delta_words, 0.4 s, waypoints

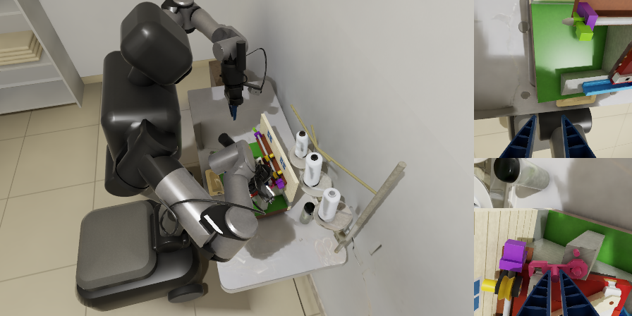R 104 913 542, 45 88 15, -74 46 -48, 9. L -17 847 846, 4 97 -24, 28 -24 -93, 25. Camera 1085, 0 80 59, 100 0 0

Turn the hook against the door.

R left 7 down 3 away 8 tipnear 13 ccw 25 tipright 4 close 3 L right 0 open 1
